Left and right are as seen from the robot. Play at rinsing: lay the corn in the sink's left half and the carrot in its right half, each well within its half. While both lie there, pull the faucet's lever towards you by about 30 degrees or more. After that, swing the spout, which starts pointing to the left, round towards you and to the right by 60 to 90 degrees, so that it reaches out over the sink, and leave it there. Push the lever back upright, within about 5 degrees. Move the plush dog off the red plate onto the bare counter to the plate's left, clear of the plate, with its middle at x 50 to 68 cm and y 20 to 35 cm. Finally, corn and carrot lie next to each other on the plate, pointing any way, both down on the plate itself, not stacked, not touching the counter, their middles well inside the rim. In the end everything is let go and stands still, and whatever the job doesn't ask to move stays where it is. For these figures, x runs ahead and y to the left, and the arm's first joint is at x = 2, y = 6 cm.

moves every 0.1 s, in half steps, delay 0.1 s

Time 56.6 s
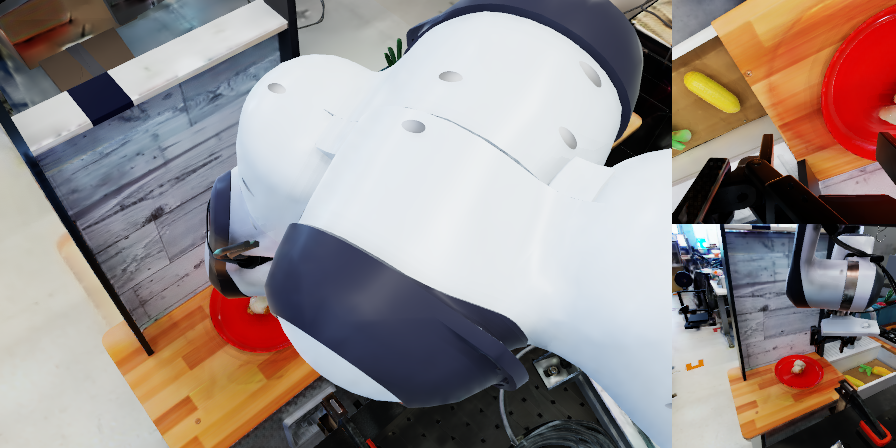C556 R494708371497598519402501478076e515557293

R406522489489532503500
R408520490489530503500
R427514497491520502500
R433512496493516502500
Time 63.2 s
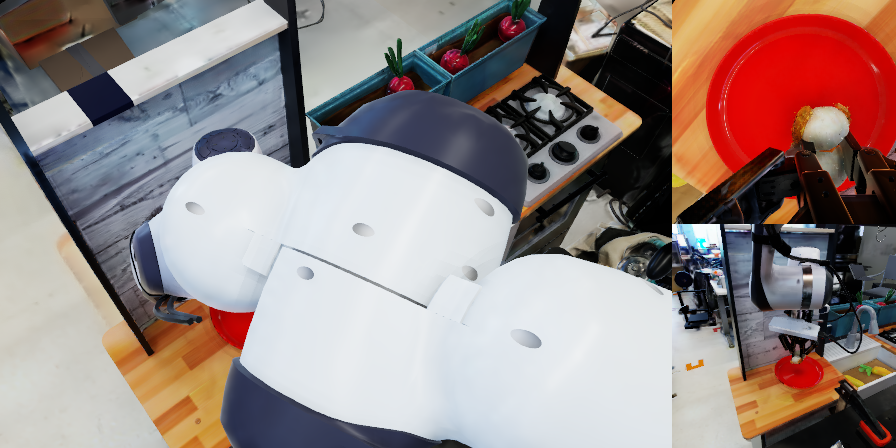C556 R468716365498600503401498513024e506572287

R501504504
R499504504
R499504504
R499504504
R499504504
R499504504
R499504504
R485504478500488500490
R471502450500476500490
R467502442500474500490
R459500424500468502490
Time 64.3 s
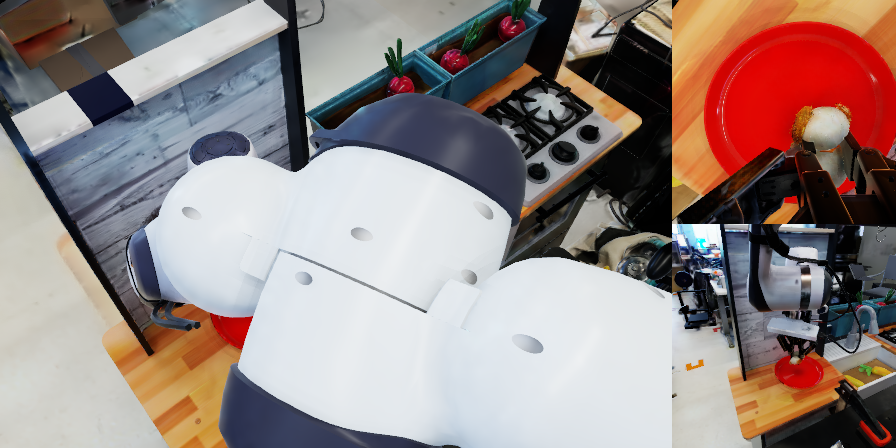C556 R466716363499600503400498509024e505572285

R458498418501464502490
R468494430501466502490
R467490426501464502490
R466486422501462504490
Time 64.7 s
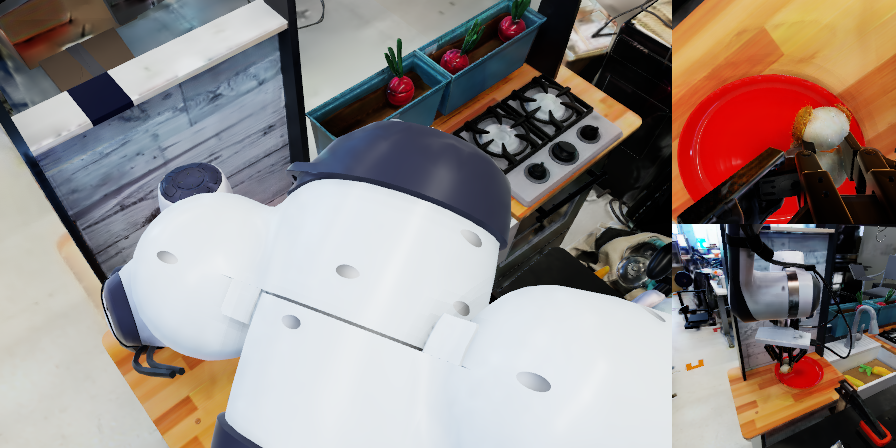C556 R460718352499600502400499493024e504571280

R470486431501466504490
R466492428501464504490
R465500426501462502490
R469502435501466502490
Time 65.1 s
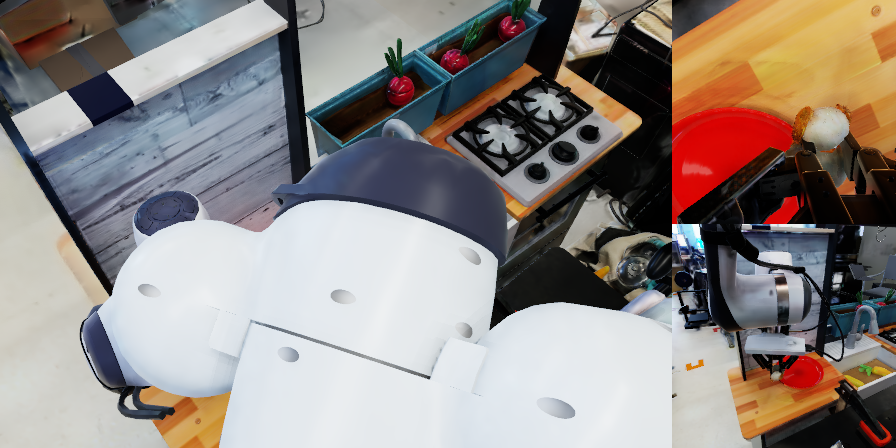C556 R454718341498600502403499477024e503570276

R472516446501476504490
R476526461501486504490
R479532474501492502490
R481536483501494502490
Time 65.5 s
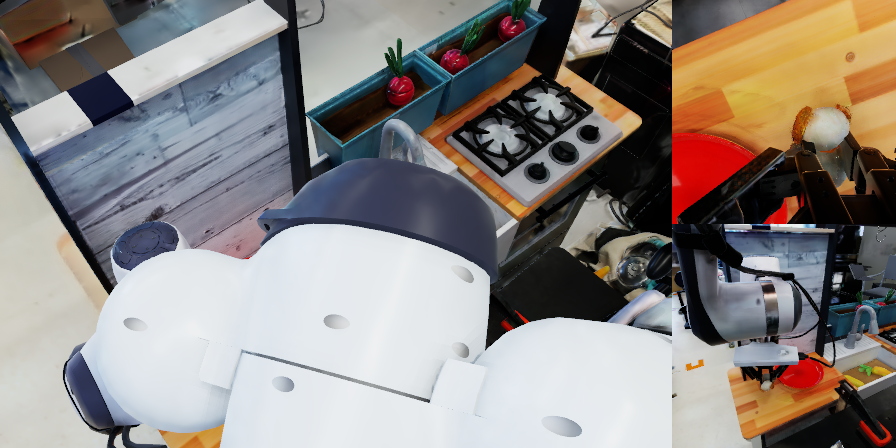C556 R450720332498600501406498467024e503570273

R480536489503496503490
R477534492503496503490
R478530497503498503490
R479528501
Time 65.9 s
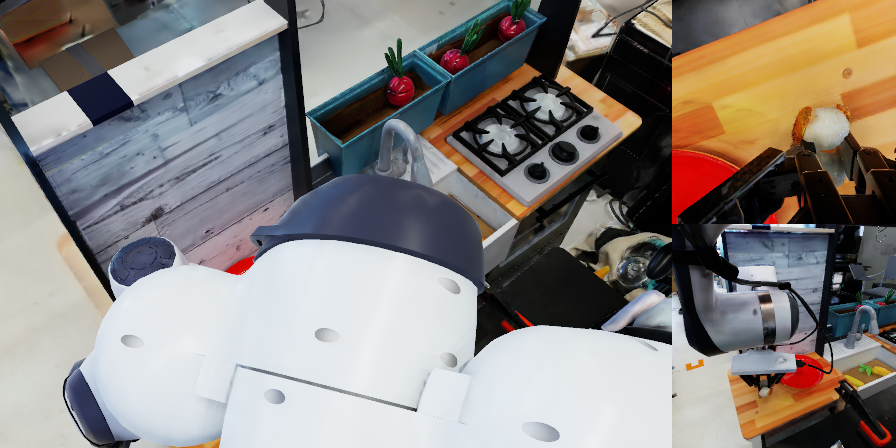C556 R449724329498600500406499466024e502573273

R483528504
R485528504
R485530503
R485526503503500505490
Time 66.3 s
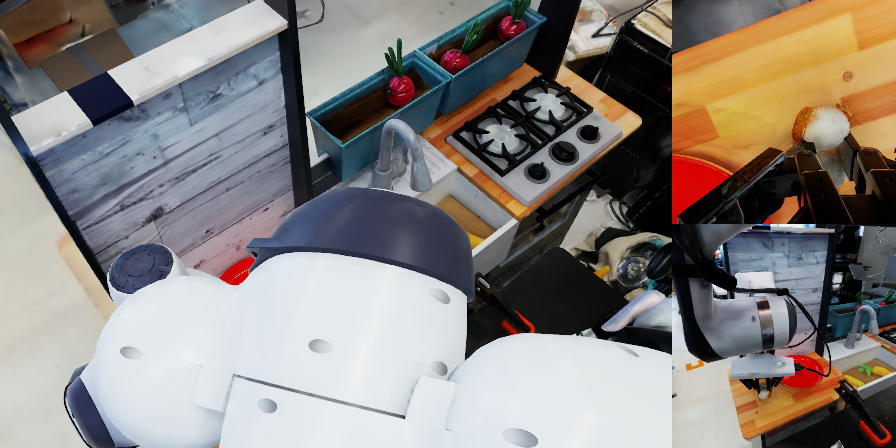C556 R449726329499600500406499465024e501575273

R485520504503502505540
R485514504503502505540
R485510504503502505540
R485510504502502507540
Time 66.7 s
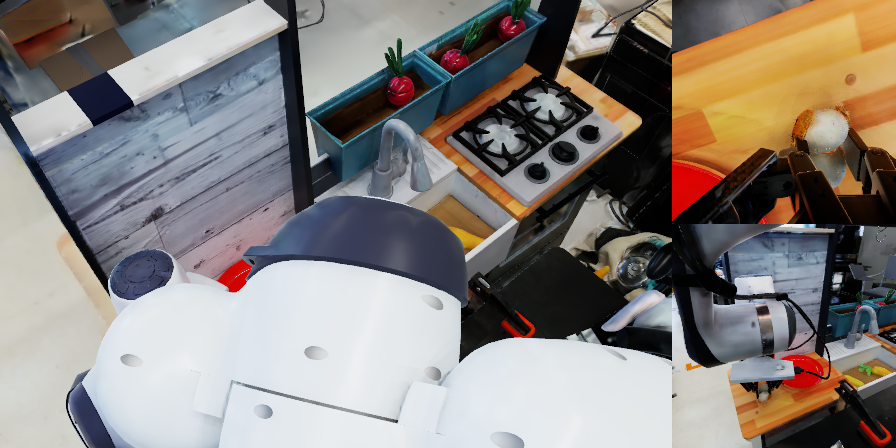C556 R449728329499600501407500464036e501577272

R486510505503502505535
R489510503501502504527
R493508502499502504518
R495506503500502502510
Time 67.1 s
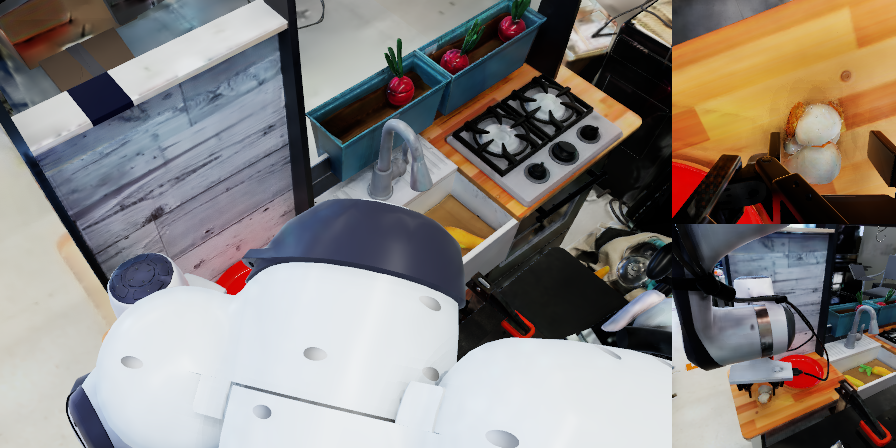C556 R447728329498600502407499465071e501577273

hold
hold
hold
R499498496
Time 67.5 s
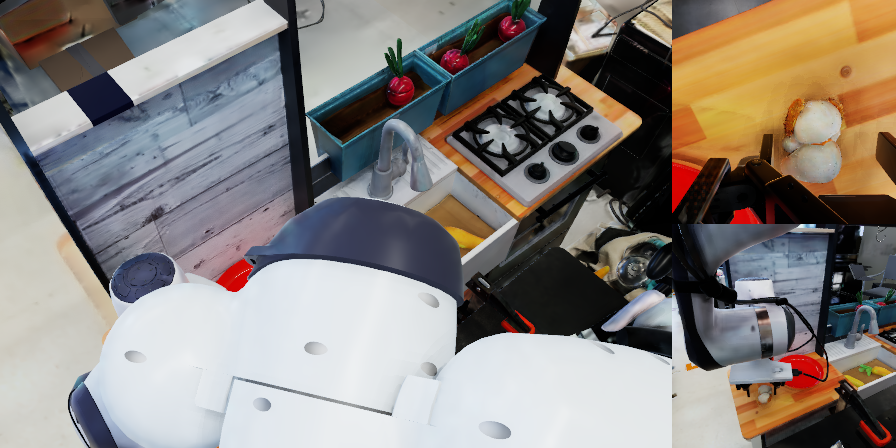C556 R447729330497600502406498465076e501578274

hold
hold
hold
hold
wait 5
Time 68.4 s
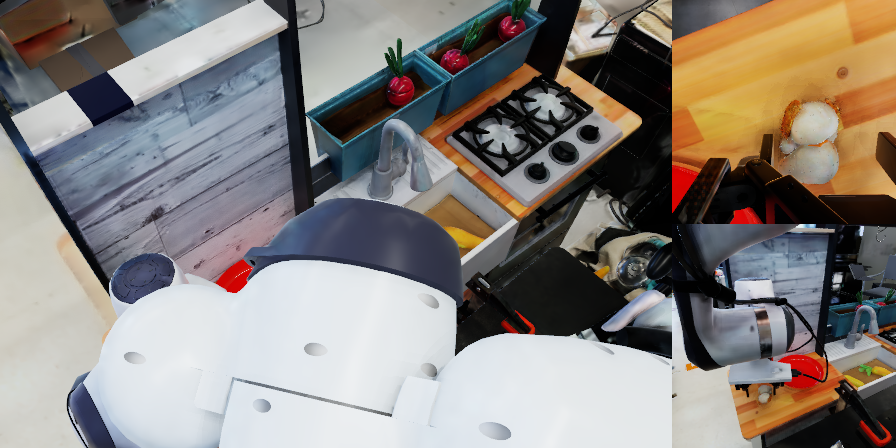C556 R446729330497600502406498465076e501578273

R504498501
R504498501
R504498501
R504498501
R504498501
R504498501
R504498501
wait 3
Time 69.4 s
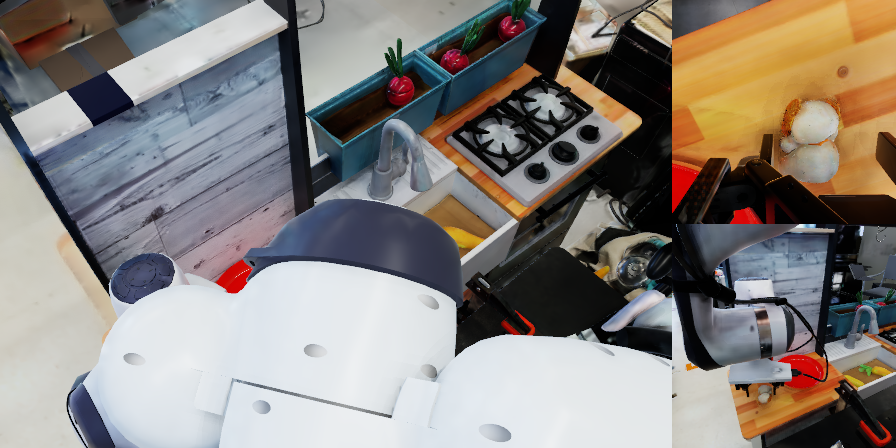C556 R447729330497600502406498465076e501578273

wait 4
R500450500
R500404500
R529384517498492500482
R558380533498484500482
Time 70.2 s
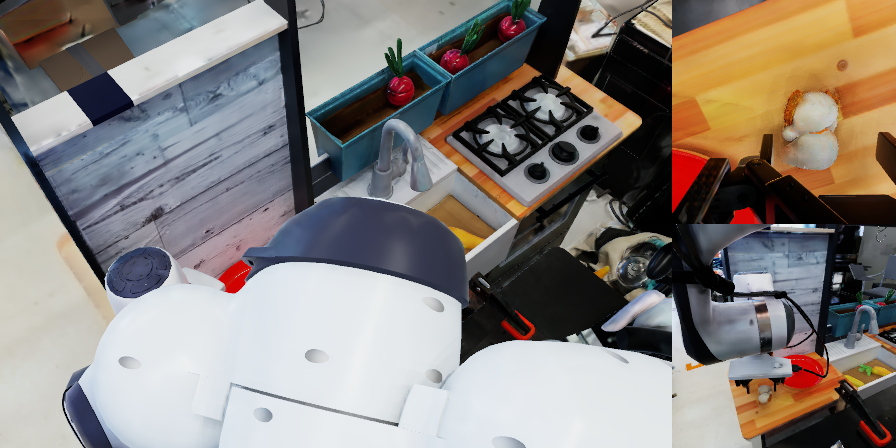C556 R446724331497600503406498465075e501575272

R584416543497476497484
R599452551497472495493
R599480551498470493500
R573492538499474496500
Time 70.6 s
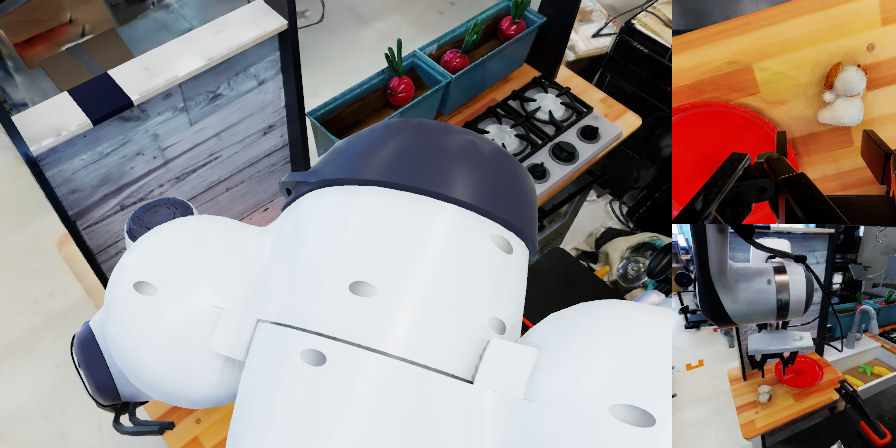C556 R456712338498600502410499457058e505563274

R564496540501474496500
R558496541500472498500
R564496551502468499500
R549494543502474500500
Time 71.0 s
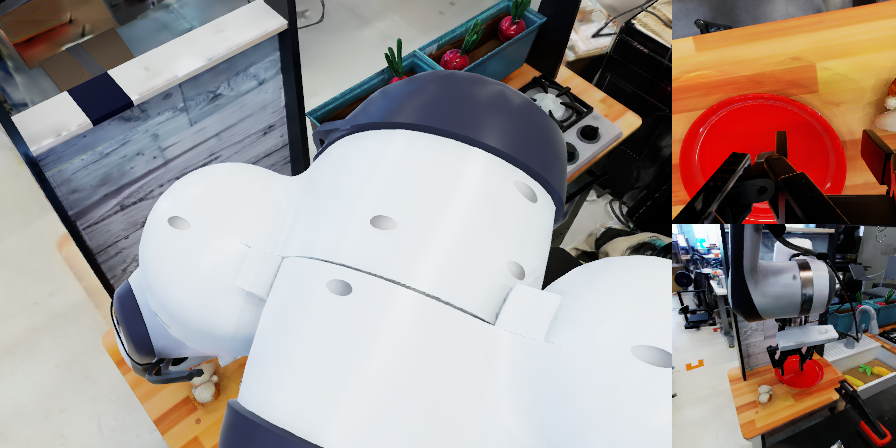C556 R468713344501600501415502447058e508561279

R551494545502474500500
R552492548502472500500
R561494554502468500500
R547494544501474502500
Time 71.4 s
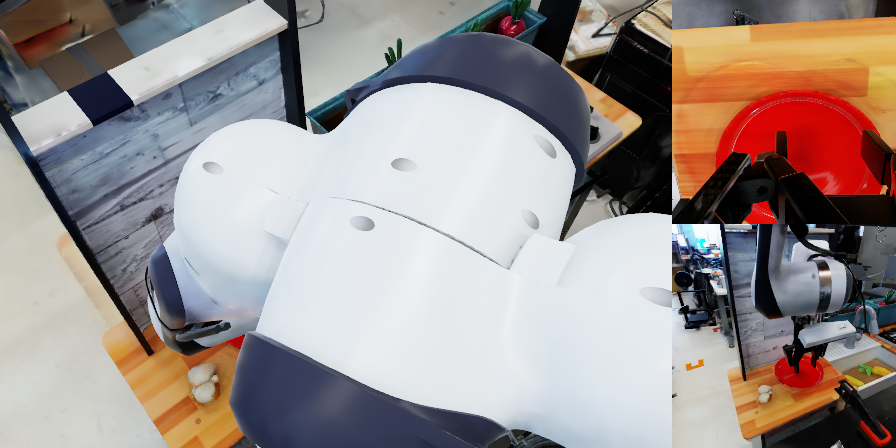C556 R478713351503600501422503438058e510560285

R550494547501474502500
R554492550502472500500
R560492556504470501500
R546492546504474501500
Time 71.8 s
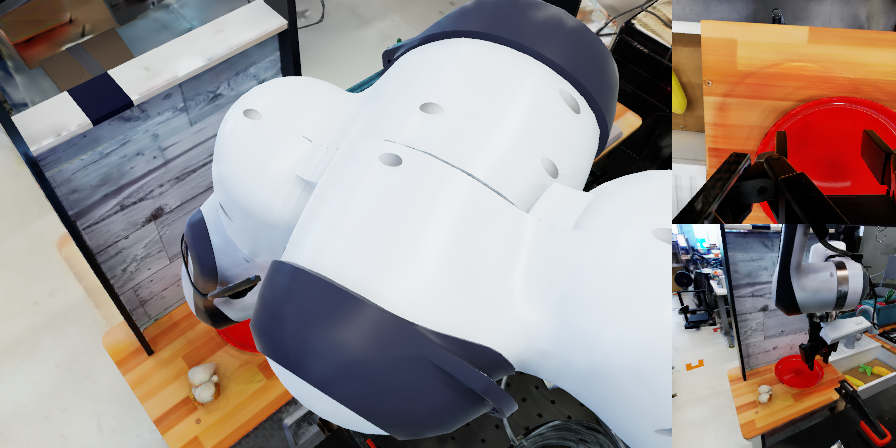C556 R488714358504600501429504430058e513559291

R548494549504474501500
R551494552502472500500
R558494557504468501500
R546494548503474503500
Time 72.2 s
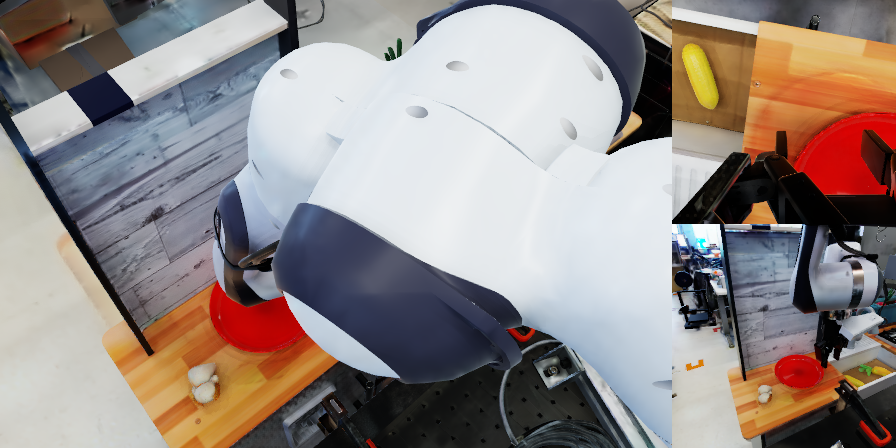C556 R498714365505600502437505422058e516558297

R549494551503474503500
R551494552502472500500
R558494559504468501500
R543494550504474501500
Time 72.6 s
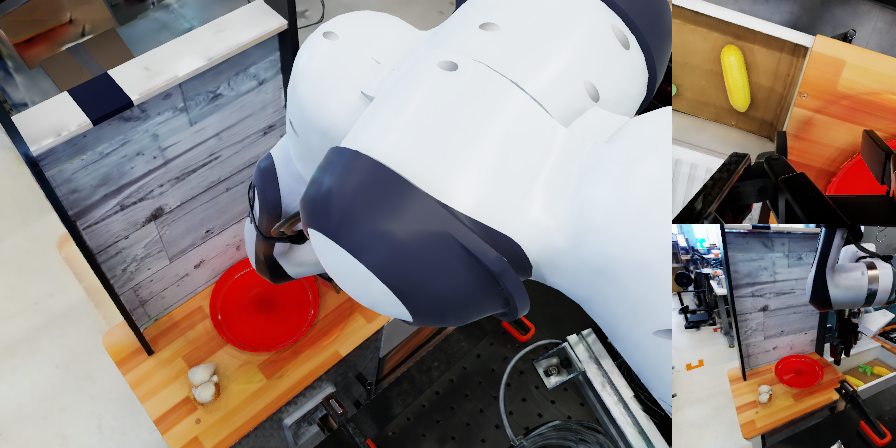C556 R507714371506600502447505416058e520558303

R543506550504474501500
R545520552504474501500
R550532557504472501500
R537530550504478501500
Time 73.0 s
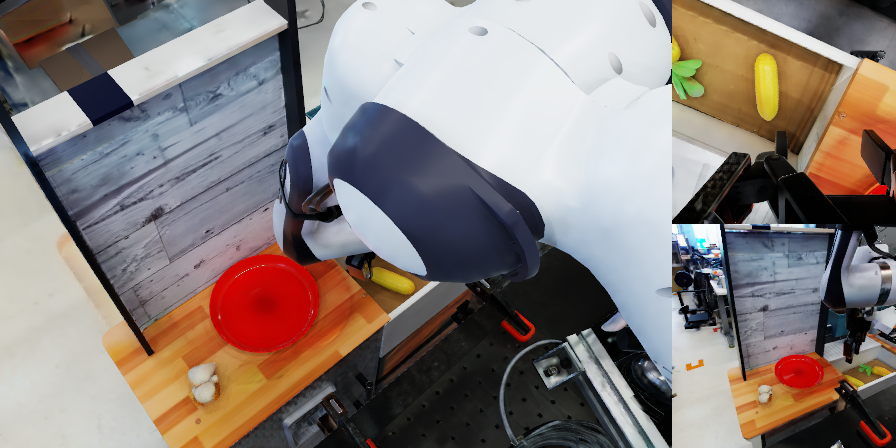C556 R516715377507600502456505410058e525559308

R527554550504484501500
R515574549505488503500
R509590549505490503500
R505584547506492501500
